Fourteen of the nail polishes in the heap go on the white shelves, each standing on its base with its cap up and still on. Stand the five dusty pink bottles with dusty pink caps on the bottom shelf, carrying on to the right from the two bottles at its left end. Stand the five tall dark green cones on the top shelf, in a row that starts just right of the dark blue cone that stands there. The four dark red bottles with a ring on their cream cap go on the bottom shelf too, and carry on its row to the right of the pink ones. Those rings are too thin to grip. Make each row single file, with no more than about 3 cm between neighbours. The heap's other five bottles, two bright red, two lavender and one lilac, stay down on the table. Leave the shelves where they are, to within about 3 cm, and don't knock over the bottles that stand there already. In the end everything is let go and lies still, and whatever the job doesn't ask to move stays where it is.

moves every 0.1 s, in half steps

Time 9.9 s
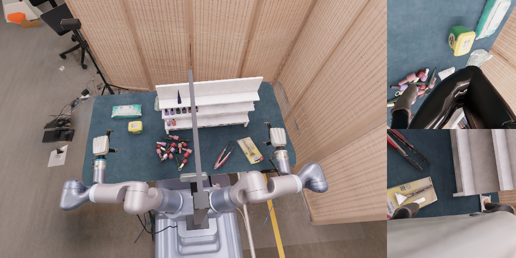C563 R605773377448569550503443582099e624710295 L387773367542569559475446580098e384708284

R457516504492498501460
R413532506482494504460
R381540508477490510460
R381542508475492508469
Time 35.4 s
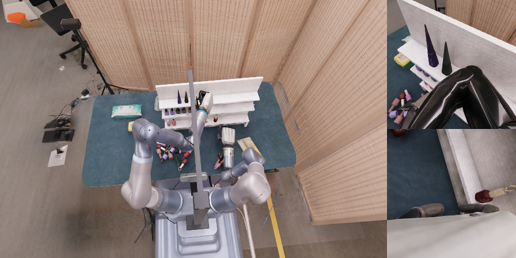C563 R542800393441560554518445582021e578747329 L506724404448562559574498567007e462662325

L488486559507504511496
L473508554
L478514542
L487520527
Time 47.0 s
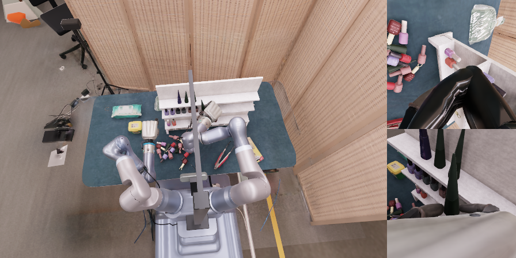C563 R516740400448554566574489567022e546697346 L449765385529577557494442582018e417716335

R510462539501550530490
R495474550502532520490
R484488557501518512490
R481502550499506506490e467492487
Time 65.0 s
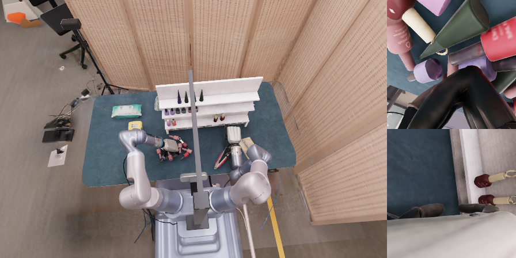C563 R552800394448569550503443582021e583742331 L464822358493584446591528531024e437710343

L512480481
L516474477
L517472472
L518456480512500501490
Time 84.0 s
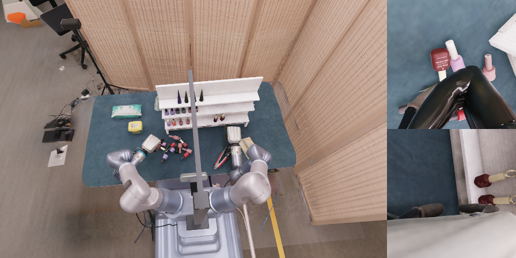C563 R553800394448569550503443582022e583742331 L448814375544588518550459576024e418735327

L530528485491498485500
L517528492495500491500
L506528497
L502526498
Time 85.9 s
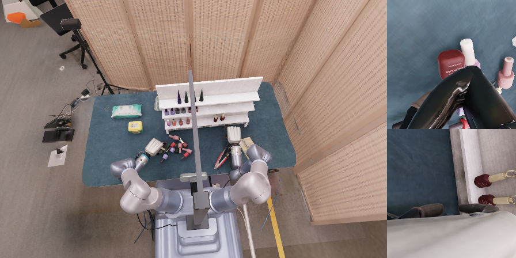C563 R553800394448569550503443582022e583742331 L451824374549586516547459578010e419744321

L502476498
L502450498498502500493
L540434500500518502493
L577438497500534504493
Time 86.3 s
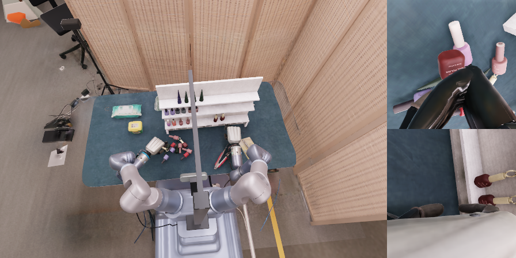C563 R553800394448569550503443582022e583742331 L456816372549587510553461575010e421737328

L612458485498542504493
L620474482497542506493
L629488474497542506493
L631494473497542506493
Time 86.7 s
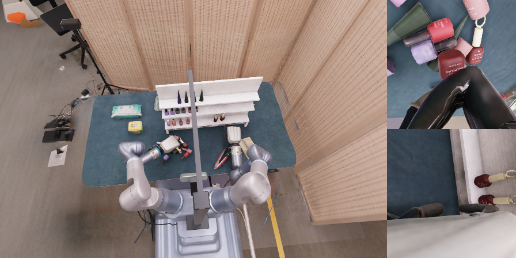C563 R553800394448569550503443582022e583742331 L480812368546589494574465558010e433729337

L631498473495542506493e572472525
L633500473497542506493e572474519
L629502476499540506493
L627506476497542506493
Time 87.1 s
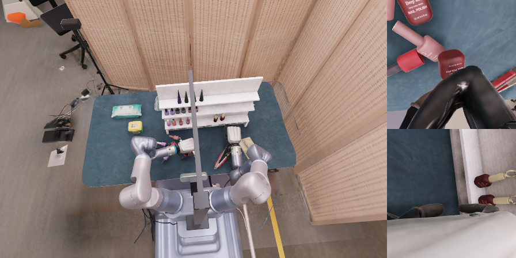C563 R553800394448569550503443582022e583742331 L505813362538590478589471536010e447726340

L600516482498536504493
L578526487502530504493
L541538492502520504493
L518540496502512502493
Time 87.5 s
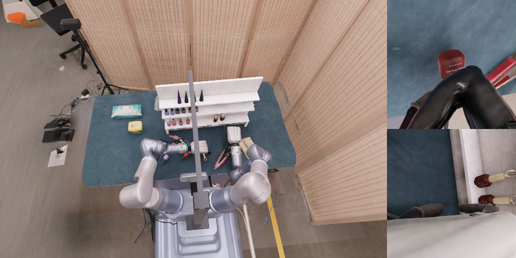C563 R553800394448569550503443582022e583742331 L518819359532590471594473520010e456731338

L502536500
L500528500
L500514502502500500521
L500506500502500500521e488506499
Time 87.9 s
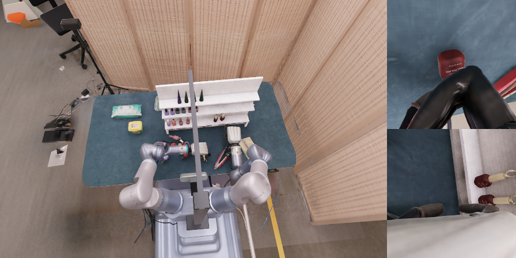C563 R553800394448569550503443582022e583742331 L519824358531591471595474518015e455737335

L500498502500500500513e490500501
L499496506
L499496508
L499496506
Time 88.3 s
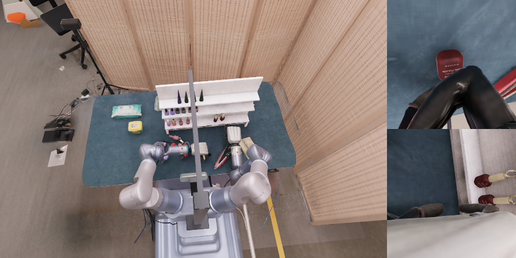C563 R553800394448569550503443582022e583742331 L519824359531590471595474519021e454737335

hold
hold
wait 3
R491502489503486490510 L502472500
R482504478504472480510 L500448500502498498500
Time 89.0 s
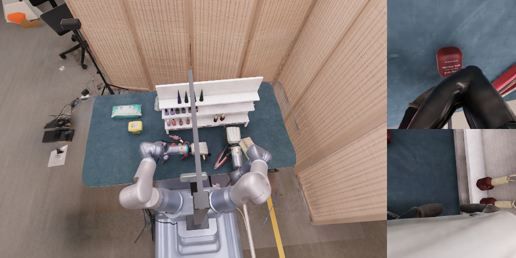C563 R551801392448571547496443582026e584741332 L518821359531591471595474518021e453733337

R477506472505460474507 L476424502503482494500
R473506469505454470500 L448420499501466490500
R471508467505452468500 L410434495499452486500
R469508465505452470500 L386454495502444484500
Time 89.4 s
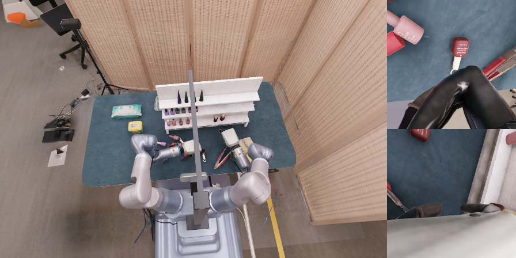C563 R546802385451580533459445573028e584737334 L506807358543589484586466539021e444722341

R469508465505452470500e507474513 L368474491499442486500
R471508465507452469500e502472516 L366482491500444484500e379538460
R471508467505454470500 L364488491501444486500e383546444
R469508467505454470500 L364488489501446486500
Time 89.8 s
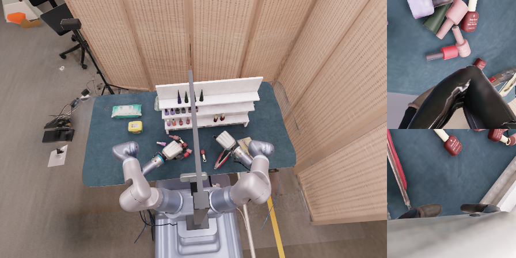C563 R540804378460589522428455552028e584732338 L480803357554584505561457566021e423729333

R469508465505452470500 L366490489502448484500
R471508463505452468500 L364494489503448486500
R475506469505458472500 L387496489503456490500
R476506474504462476500 L406496491503464492500e441514430
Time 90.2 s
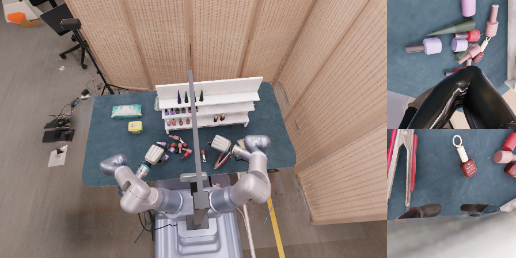C563 R534806372473595514408470525028e578725342 L457801356557578525533450580021e410735321

R487504485501478486500 L448498495500480496500e460504454
R494502495500492496500 L478502498500492500500
hold
hold
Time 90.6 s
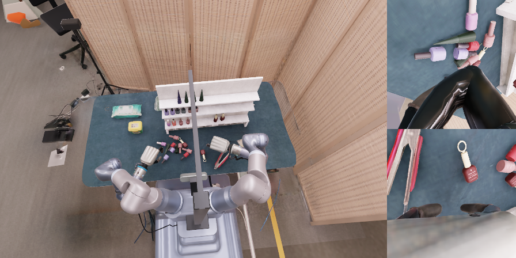C563 R533806371476596514405473519028e576723344 L452800355556578529528450582021e405736316

hold
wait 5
R483504486501488492500
R465510472502476482500
R451512467502470480500
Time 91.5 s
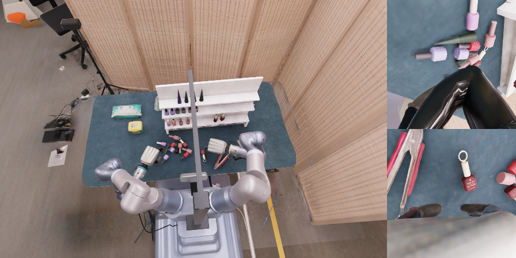C563 R529808367482598512402481509028e571721345 L452800355556578529528450582021e405736316

R453514469504470480500
R457520472504470480500
R459524472502472480500
R466534477502476482500
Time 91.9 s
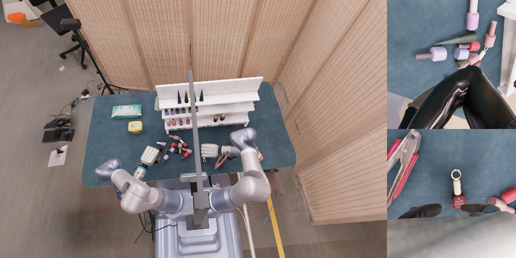C563 R521812362493599511401494489028e561718347 L452801355556578529528450582021e405736316

R475538484501480486500
R485534488503484490500
R492528495502492496500
R496524498
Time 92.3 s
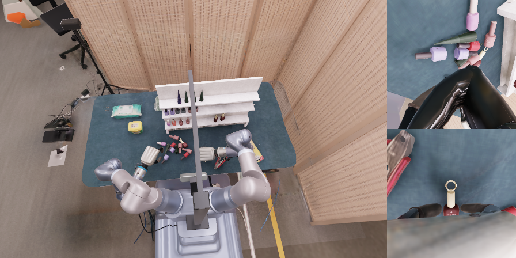C563 R518819360498599512402500480028e556721346 L452801355556578529528450582021e405736316

R500522500
R500518502500498500500
R500512502
R500510500
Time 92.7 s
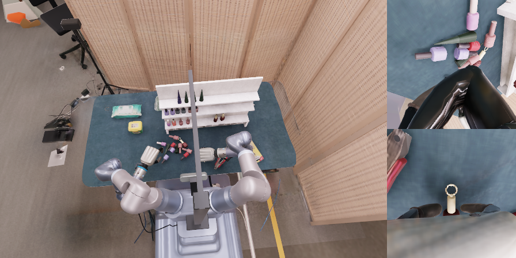C563 R518822360497599512402500479028e557724345 L452801355556578529528450582021e405736316

R500512498
R500514500
R500514500
R500508500500502500468
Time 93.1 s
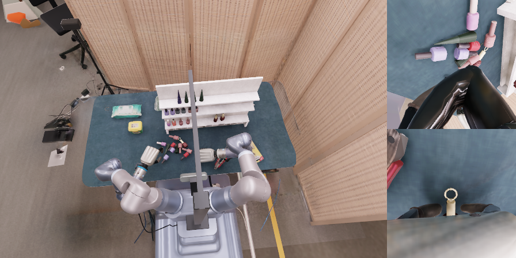C563 R518825359498599512402500479020e558727344 L452801355556578529528450582021e405736316

R500502500500502500468
R500500502500500500490
R500498502500500500492
R500498502500500500492
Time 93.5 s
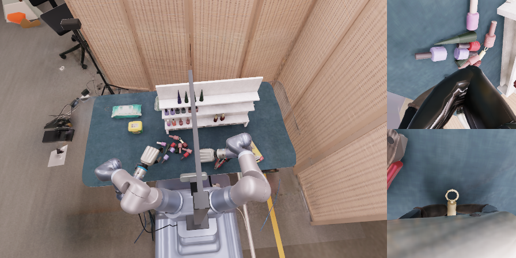C563 R518825359498599511402500480011e558727344 L452801355556578529528450582021e405736316

R500498500500500500492
hold
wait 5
R500472502
R500446502500502502492
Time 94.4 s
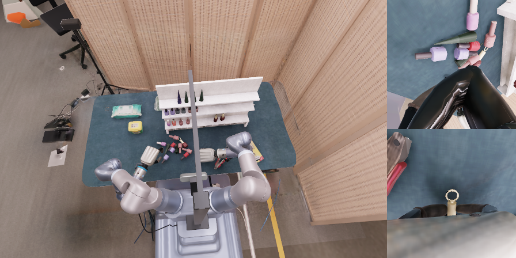C563 R518821359498599511402500480011e558724345 L452801355556578529528450582021e405736316

R505424513496516516492
R515420515489528527492
R528438525485538535492
R533458529484542539492
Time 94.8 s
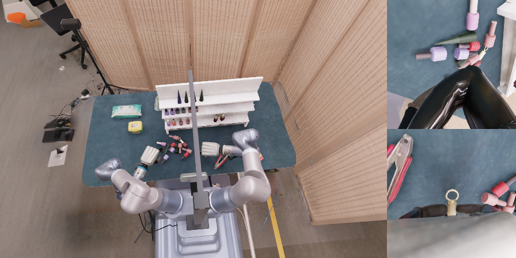C563 R521808363480598505402480501011e566720346 L452801355556578529528450582021e405736316

R541474532484544539492
R541478534484544541492
R543482536484544541492
R543486534484544541492
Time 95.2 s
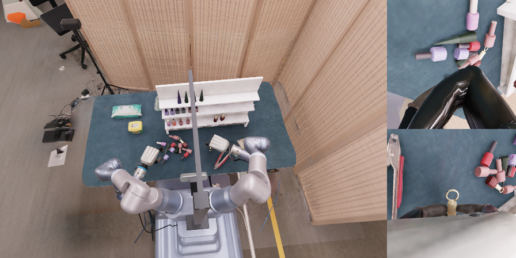C563 R530803370454589503417456533011e580729340 L452801355556578529528450582021e405736316

R545488535484544541492
R543488534482544540492
R543488534482544538492
R545488537484544539492
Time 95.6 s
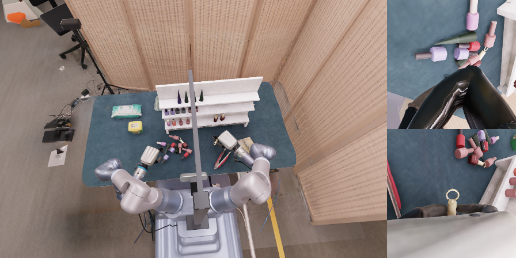C563 R538800377433573510446442561011e587737333 L452801355556578529528450582021e405736316

R545490537484544541492
R545490537484544539492
R545490535482544538492e521516472
R545490535482546540492e520512478
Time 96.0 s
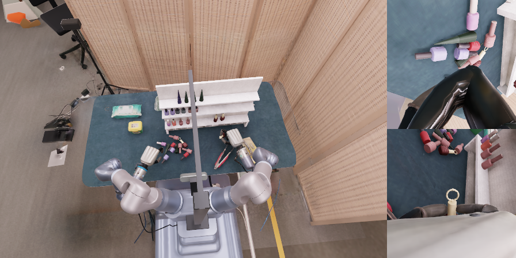C563 R547797384420554525485441579011e591741328 L452801355556578529528450582021e405736316

R547490535482546540492
R545490535482544540492
R543490534480544540492
R545490537482544538492
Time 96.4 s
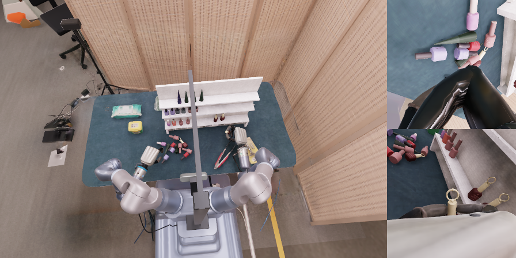C563 R555795392418535545527453584011e593741326 L452801355556578529528450582021e405736316

R542488538482544538492
R540488538482544540492
R536486542482544540492
R534488545482544540492
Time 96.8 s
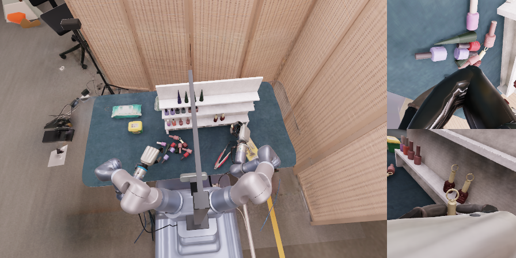C563 R563792400428520566562476575011e593739327 L452801355556578529528450582021e405736316

R523490552484540539492
R514490560484538537492
R496494562490526525492
R484496561494514516492
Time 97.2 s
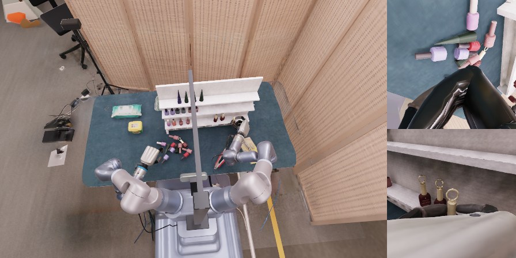C563 R565790412441513580580497560011e590737331 L452801355556578529528450582021e405736316

R481504548497506508492
R482508540
R485514529
R486514521
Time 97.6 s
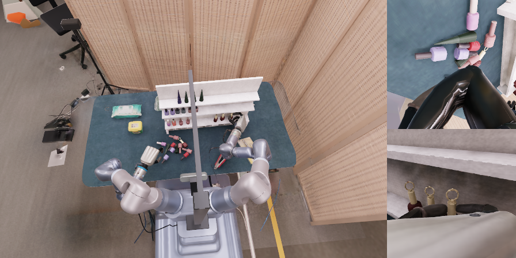C563 R562792419442512581581499558011e585738334 L452801355556578529528450582021e405736316

R491516511
R495518506
R498512502
R496506500
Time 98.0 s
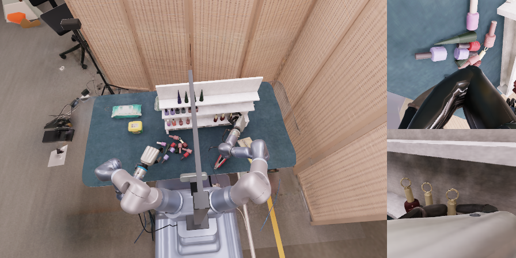C563 R562794420442512581581499558011e583739334 L452801355556578529528450582021e405736316

hold
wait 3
R498500500500500500519 L497506514492484495500
R498500500500500500519 L491514529485468492500
R514500477500500498513 L492520539479458488500
